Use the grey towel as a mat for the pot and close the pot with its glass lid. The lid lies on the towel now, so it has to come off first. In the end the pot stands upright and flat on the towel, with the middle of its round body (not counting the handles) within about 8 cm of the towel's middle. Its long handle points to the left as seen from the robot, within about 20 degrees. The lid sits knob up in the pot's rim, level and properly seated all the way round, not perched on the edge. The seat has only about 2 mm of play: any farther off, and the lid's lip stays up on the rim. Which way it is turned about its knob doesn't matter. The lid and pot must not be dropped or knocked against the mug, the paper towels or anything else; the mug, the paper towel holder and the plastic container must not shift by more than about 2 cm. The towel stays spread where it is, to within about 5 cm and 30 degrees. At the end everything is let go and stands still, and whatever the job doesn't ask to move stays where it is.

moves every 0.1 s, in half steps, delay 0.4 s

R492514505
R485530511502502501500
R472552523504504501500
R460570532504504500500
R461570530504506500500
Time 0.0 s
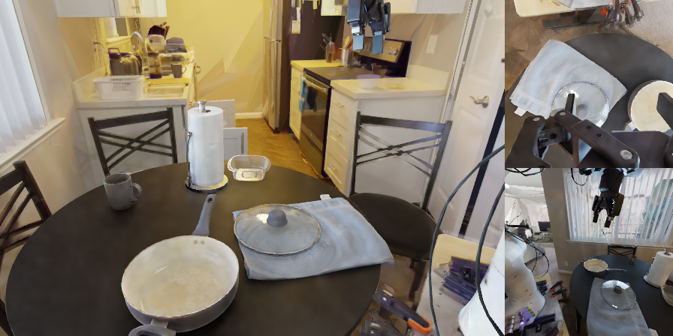C524 R560523431502598478432485428088e621464345

R456574530504506500500
R454574532504506501500
R449578532506508502500
R460556521504506501500
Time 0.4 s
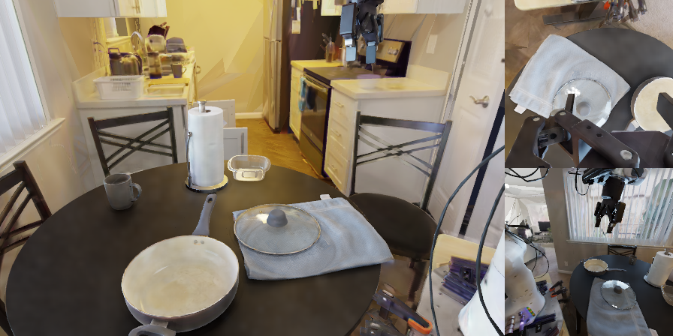C524 R557529434502598480432487428088e620464347

R458558520504508501500
R455562523503508503500
R450572530505508504500
R460556521503506503500
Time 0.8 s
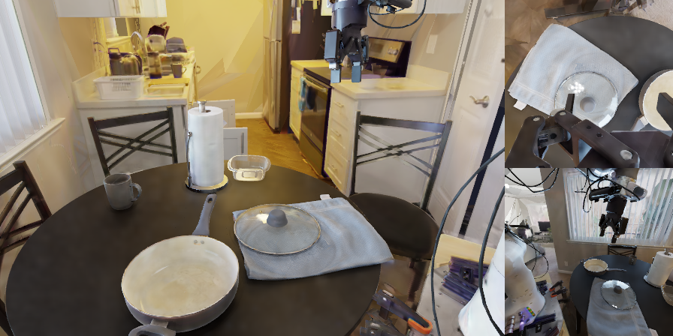C524 R552541439502598483431489429088e616463350

R459560523501506503500
R454562525503508503500
R449572532505508504500
R459558523504508501500
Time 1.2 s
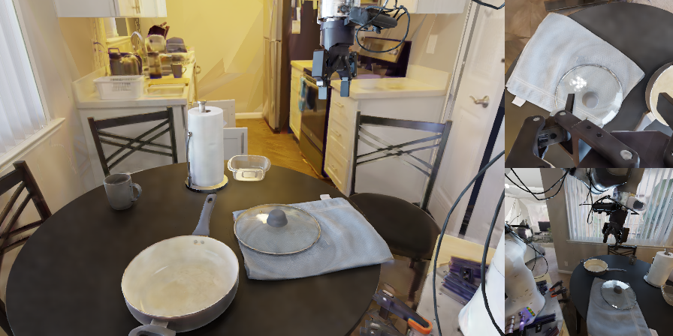C524 R547550443502599485429491430088e612463354

R457562522502508501500
R454564525504508501500
R447572531503508503500
R458556525503506503500
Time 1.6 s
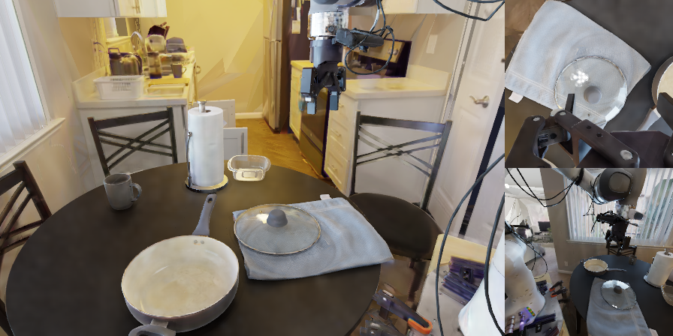C524 R542560447501599487428492431088e606463358

R458562525503508503500
R455564528504508501500
R449574532504508501500
R458558525504508501500
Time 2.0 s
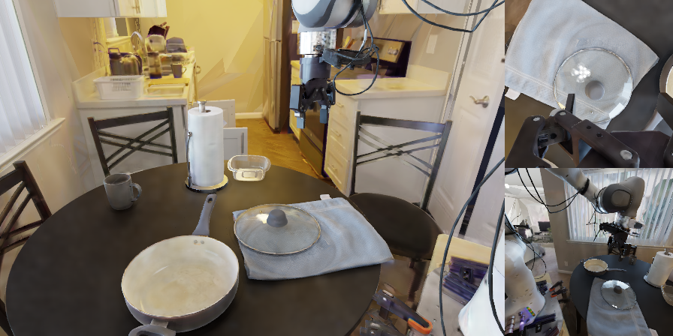C524 R537569450501599489426493433088e601464363

R457562529504508501500
R456564532503508503500
R450572536503508503500
R459556529503508503500
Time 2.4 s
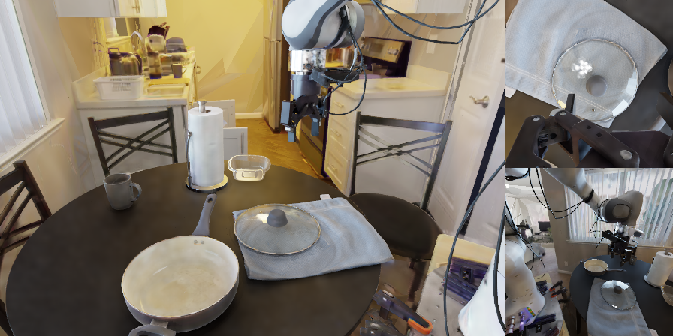C524 R532579453501600491425495434088e594466368

R459564529504508501500
R456568530504508501500
R454578532504508501500
R461562528504506501500
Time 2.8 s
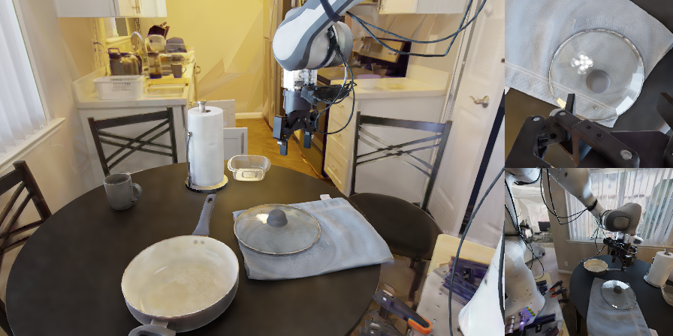C524 R528589457500600493424496436088e588469373

R464568527504508501500
R464574527504508501500
R463580524504508501500
R468564522504508501500
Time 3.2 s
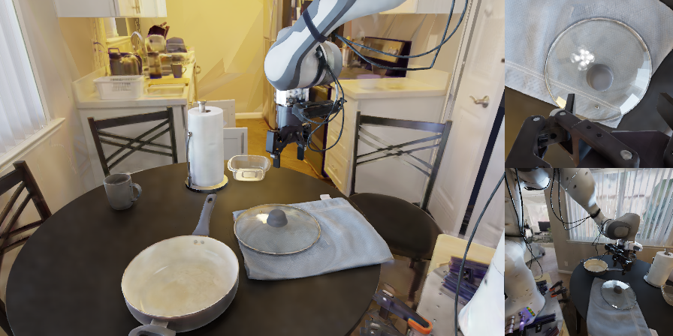C524 R524599460501600495422497437088e582472378

R472560517503508503500
R476552517503506503500
R480546514503506503500
R480540512503506503500
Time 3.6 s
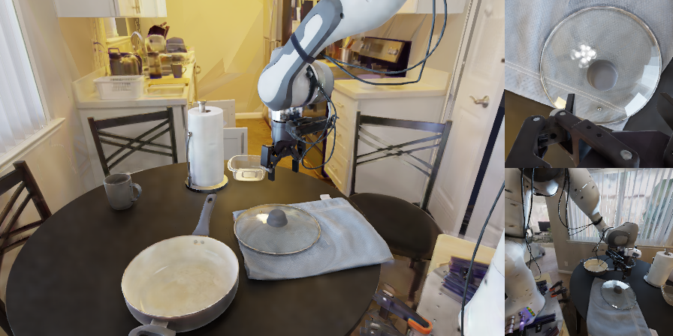C524 R521610462501600497421499439088e576477382

R481534510503506503500
R483528511501506503500
R484524509501506503500
R484522509501506503500
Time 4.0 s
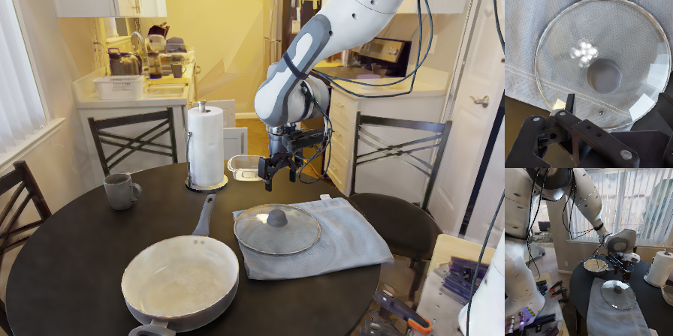C524 R520618463501600498420500440088e571481385

R484522509503504503500
R485522507503504503500
R485518507501504503500
R487512506
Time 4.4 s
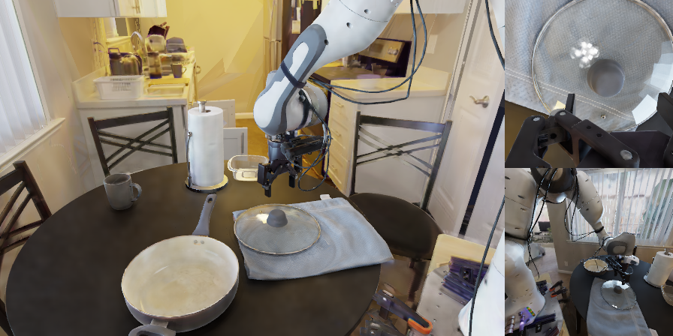C524 R520622463502600499420501441088e569483387

R487506506500504504500
R485502507500504504500
R485502507500504504500
R487502506
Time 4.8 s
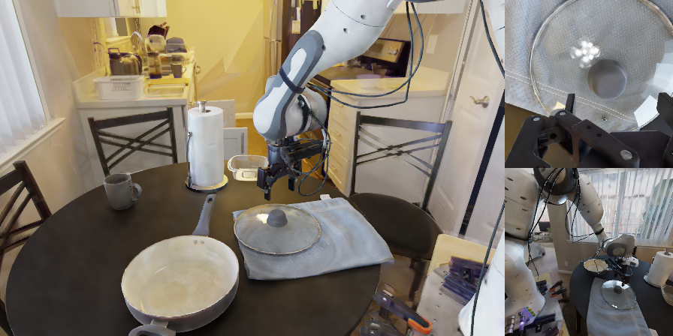C524 R520625463502600500420501441088e568484388

R489502506
R494502504
R497502503
hold
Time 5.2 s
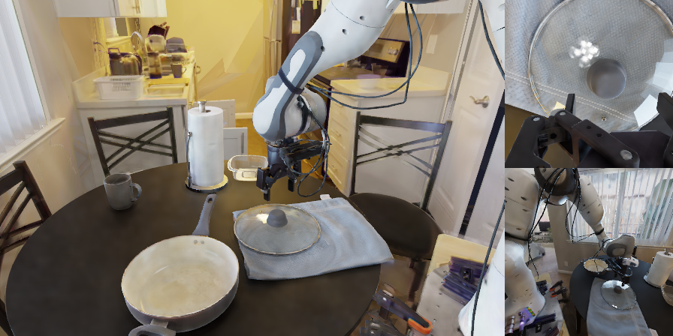C524 R519625464501600500419501441088e568484388

hold
hold
hold
R501516503
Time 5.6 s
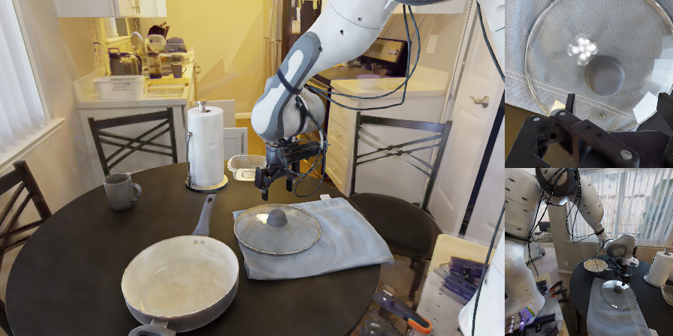C524 R518625464500600500418500442088e567485389

R500534504
R500562506
R499582508
R499584508
R498578510
R496558509
R497542507
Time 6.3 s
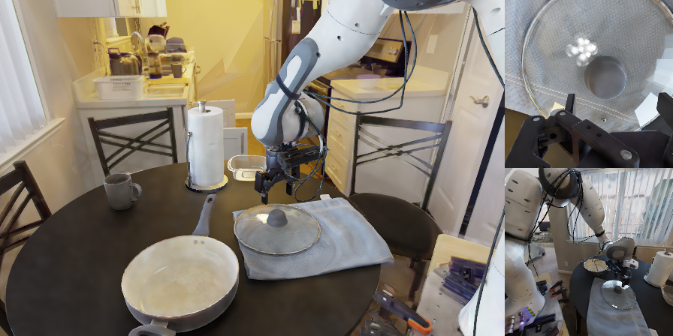C524 R518630464500600500418500443088e566487390

R497528507
R498520506
R499512504500496500487
R499506504500496500487
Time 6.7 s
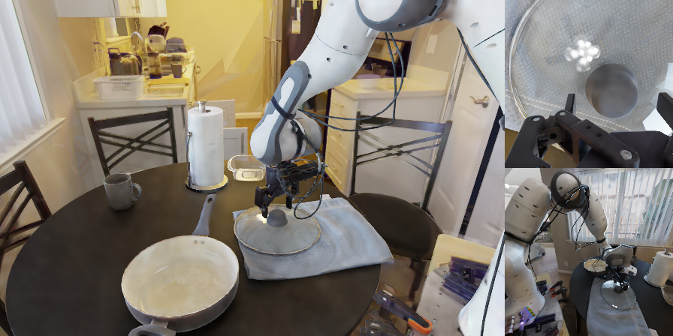C524 R518642465500600500417500444088e562494395

R499504502500496500480
R499502502500496500489
R499502502500496500460
R499500502500496500460
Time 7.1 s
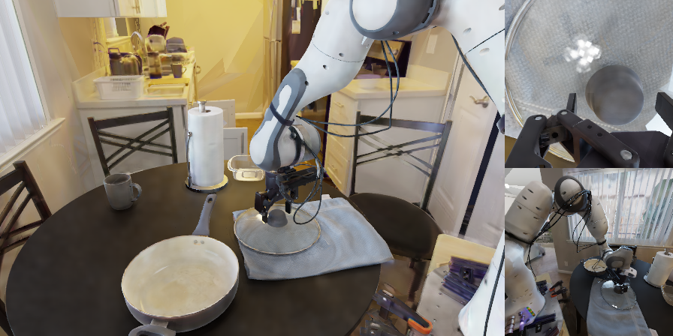C524 R518645465500600500417500444081e561497396

R500500500500496500460
R500500500500496500460
R500500500500496500460
R500500500500496500460
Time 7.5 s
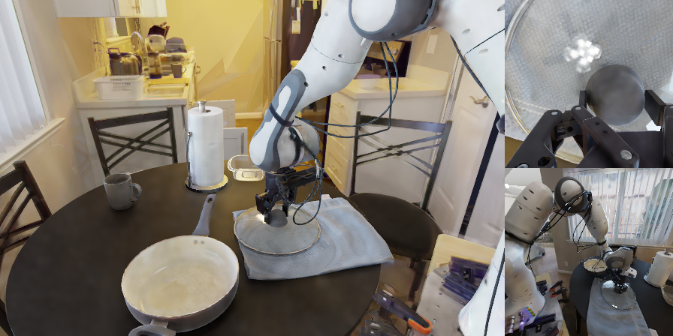C524 R518645465501600500417500444060e561497397

hold
hold
hold
hold
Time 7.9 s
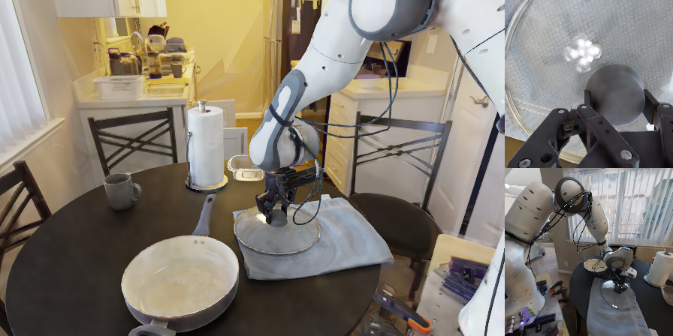C524 R517645465500600500417500444055e561497397

hold
hold
R500486500
R500470500
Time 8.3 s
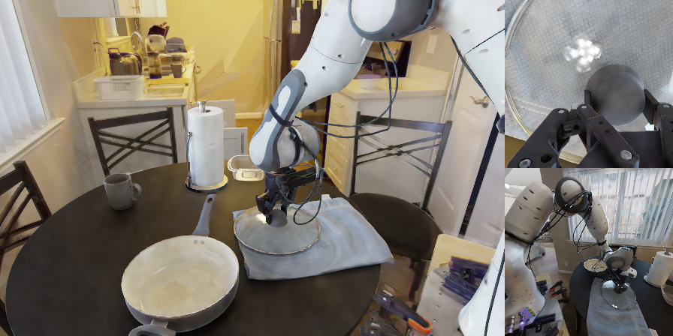C524 R517645465500600500418500442055e561497397

R500444500
R500418500
R503404499
R503396497
R507414494
R511434489
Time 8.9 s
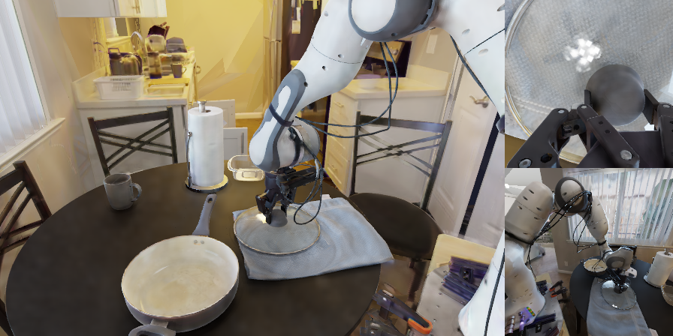C524 R517645466500600500419500442055e561497396

R516454487
R516464487
R515466489
R514464490
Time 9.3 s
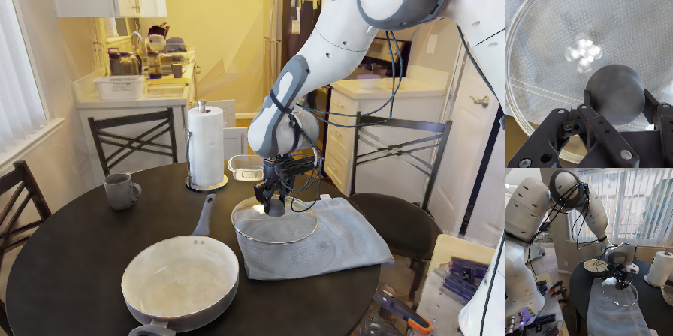C524 R516637467499600500419499442055e563493394

R512464492
R508470495
R506480496
R503492497
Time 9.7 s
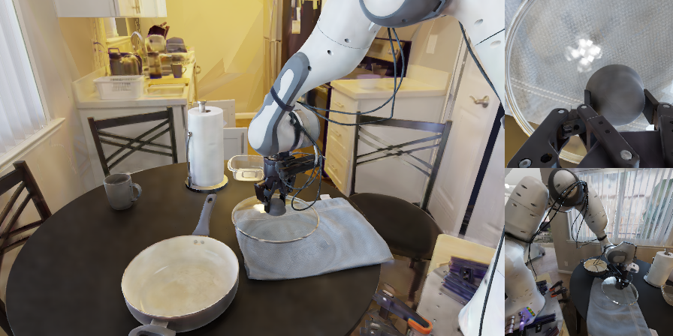C524 R516636466499600499419499442055e563492393

hold
R499508502
R497508503
R495506507
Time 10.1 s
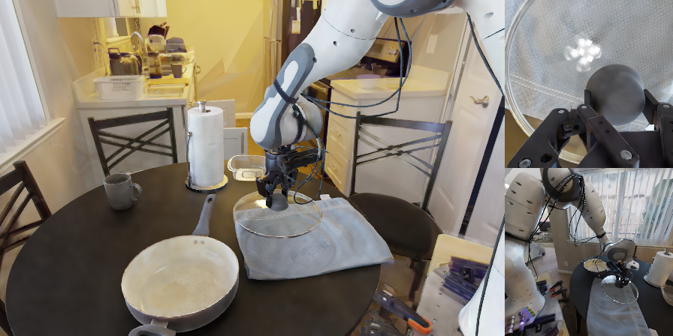C524 R518631465500600500419500442055e565489391

R495506507
R495506507
R495506507
R495506507
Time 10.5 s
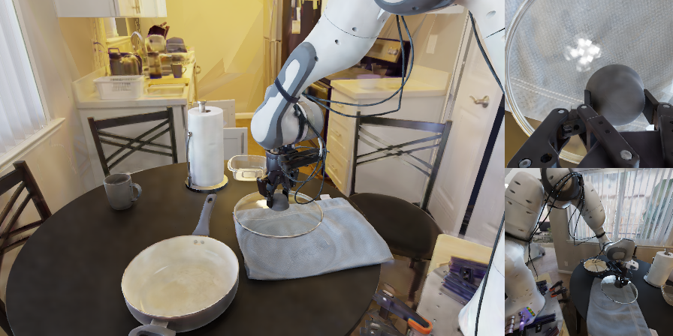C524 R518631465501600499418500442055e565488391

R495506507
R495504507
R495502507
R496502505
R499500504
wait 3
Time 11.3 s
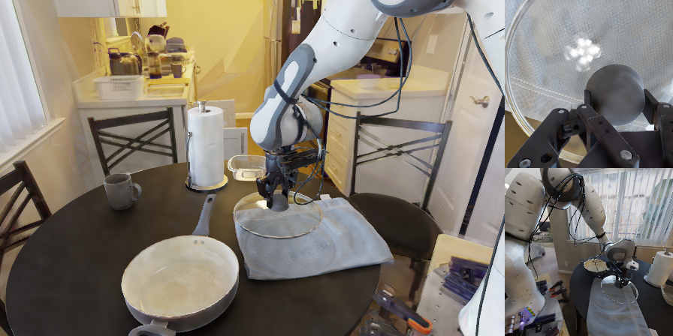C524 R518631465501600499418500442055e565489391

R509500516
R518500532500504500490
R529500558499506502490
R536500578499506502490
R538502579497506501490
R538502581496504500490
R536504580496504500490
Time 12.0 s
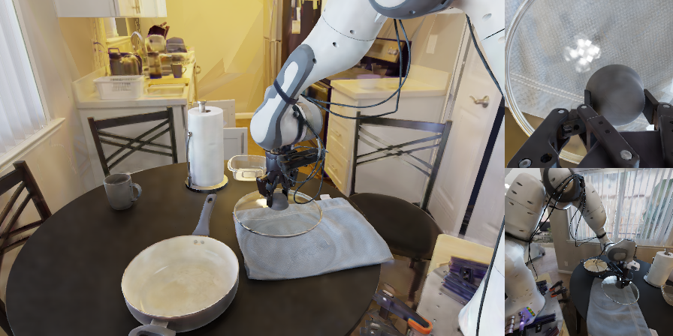C524 R518631468501600500418501443055e565489392

R535504582496504500490
R524504561495502502490
R525504563493502502490
R526504568493502502490
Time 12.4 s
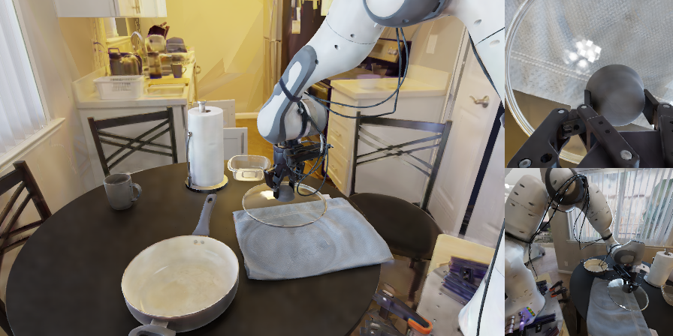C524 R525631480501600502415502447055e567492397

R528504577493504502490
R523504562495502502490
R524508567494502504490
R525512569494504504490
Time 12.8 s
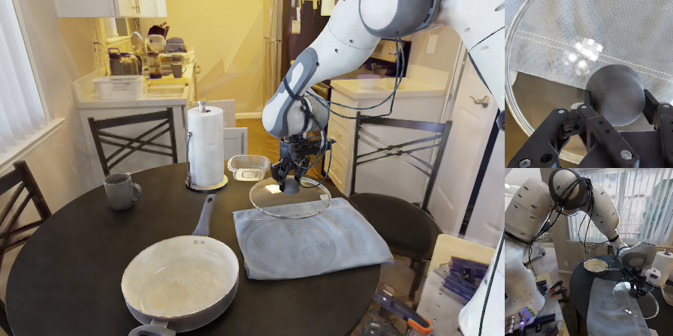C524 R530631491501600502413502450055e568496402

R528512579494504504490
R519512563494502504490
R520518565494502504490
R519526567493504506490
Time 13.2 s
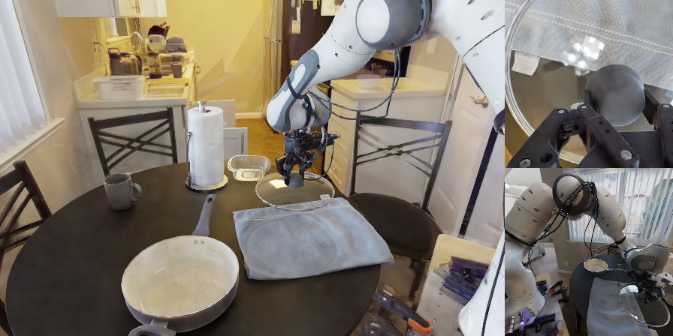C524 R536631502502600503412503453055e569501407

R520530572493504506490
R515524557493502506490
R509532549493500506490
R503536537493500506490
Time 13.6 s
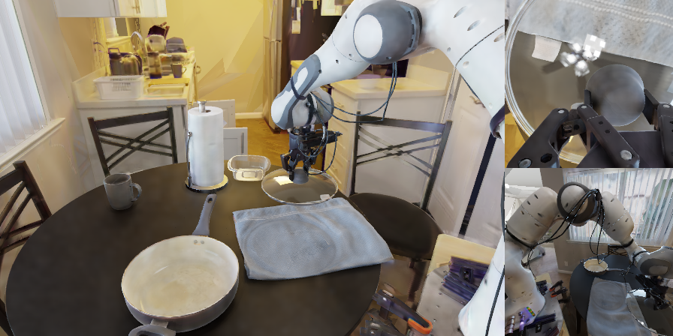C524 R541632512503600503410504456055e571507412

R499538532495500507490
R496534526495500507490
R495530518495498507490
R494526510493498506490
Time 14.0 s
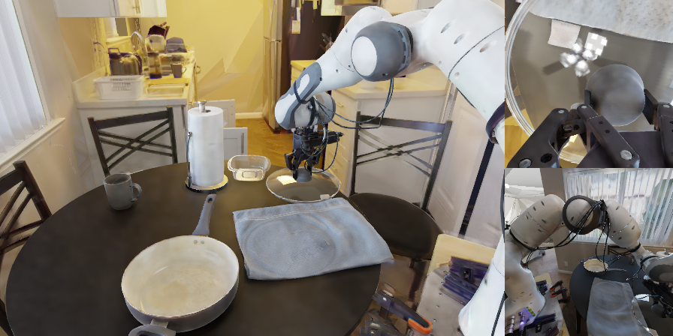C524 R545636521503600502409503458055e573515417

R492524505493498506490
R490522503493498506490
R491516501495498509490
R492516499495498509490
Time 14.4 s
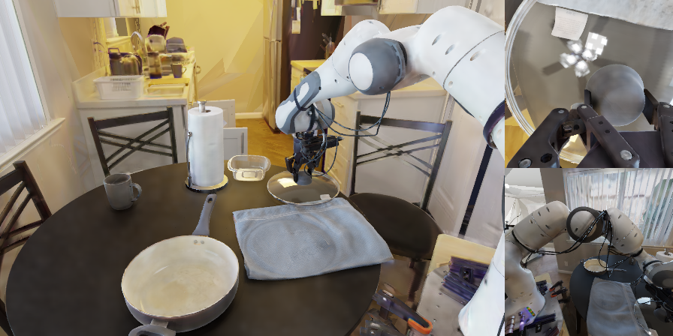C524 R546641525503600502409504459055e573522420

R493516497495498509490
R493516497495498507490
R493516497495498507490
R493516497495498507490
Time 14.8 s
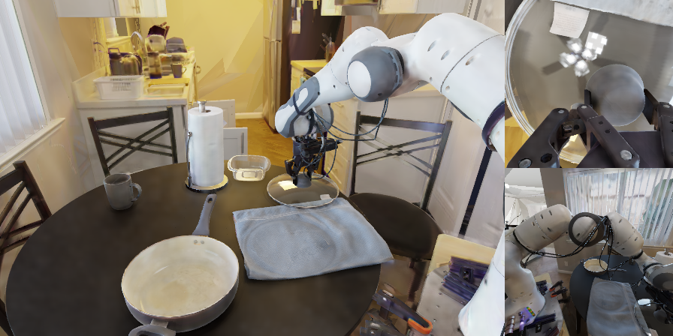C524 R546644525503600502409504459055e573525421

R493516497495498507518
R493516497495498507518
R495514496495500507518
R496512494494500504512
R498512493
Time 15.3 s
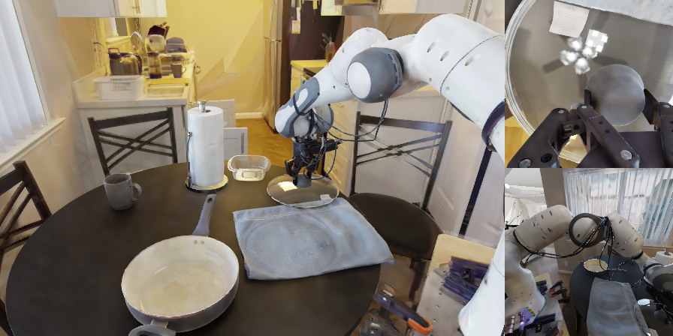C524 R546644526503600502409504459055e573525421

R500510494
R500508496
R501504496
hold
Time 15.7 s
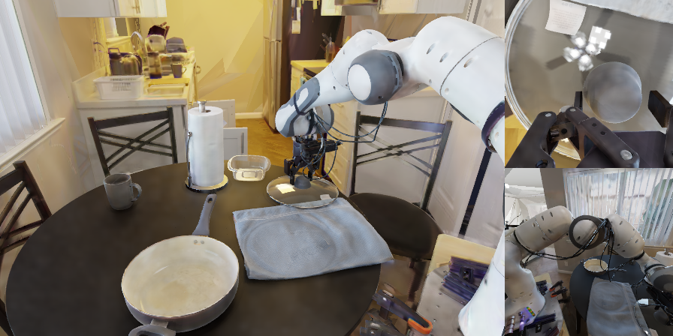C524 R545645526500600501409501459073e574527422

hold
hold
hold
hold
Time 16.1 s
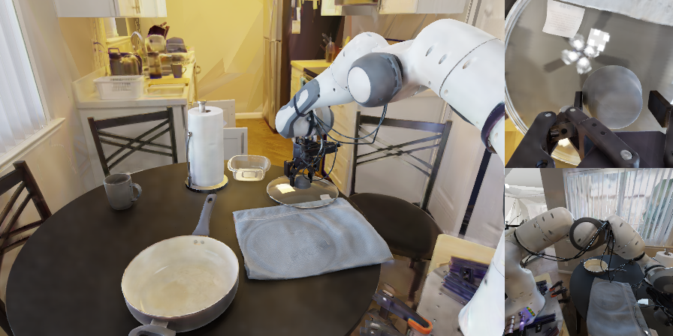C524 R545647525500600499409500458073e574528422

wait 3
R501480498
R501462498
R493434480
R486412463500502500500
R479418432499504502491
R472434406497506501491
R469452390497508501494
R480472411500508500500
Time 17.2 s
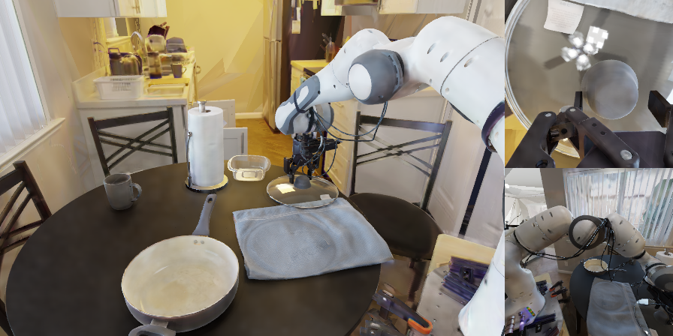C524 R544642526499600500409499458073e574525421

R483480410500508500494
R484484408502510501493
R478482402502512501494
R484484419502510501500
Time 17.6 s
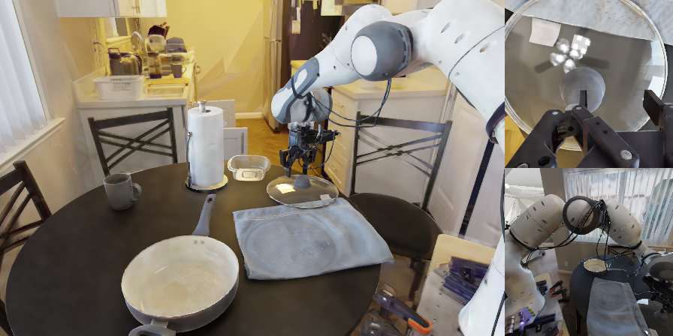C524 R539633517498600498409497459064e572514416

R481482416502510501494
R480484411504510501494
R475486403504510501495
R481488420504508501500
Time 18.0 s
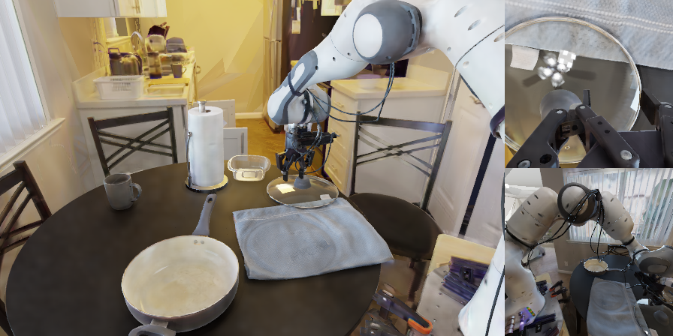C524 R534632506497600497408496461058e570506411

R480488417503510503493
R480488413503510503493
R475488403503512503495
R481488420504510501500
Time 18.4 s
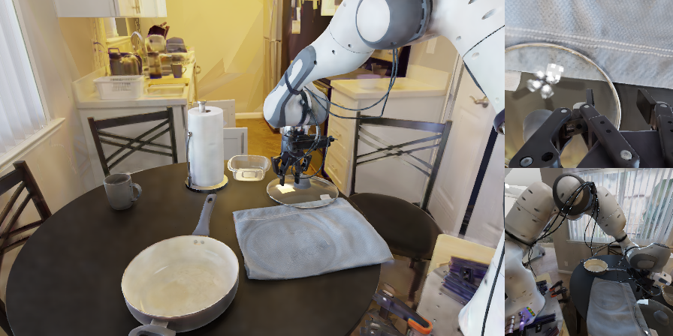C524 R530630495496600497407495463051e569499405

R478488417503510503500
R477488414503510503500
R474490405503510503500
R484490425503508503500
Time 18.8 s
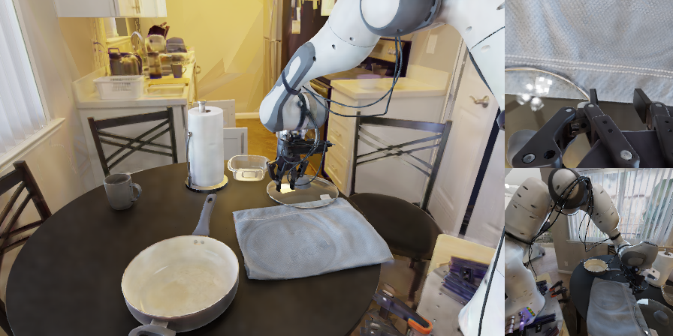C524 R525630485495600496406494466044e568495400

R481490420503508503500
R480490417503510503500
R476492407503512503500
R482492425503510503500
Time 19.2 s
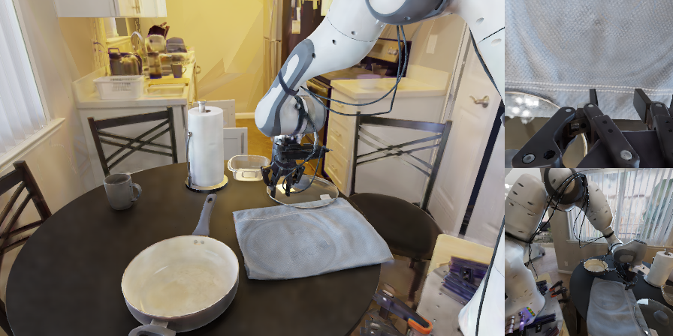C524 R520630474494600496405493468045e567491395

R481492420503508503500
R480490417503510503500
R476490407503510503500
R484490425504510501500
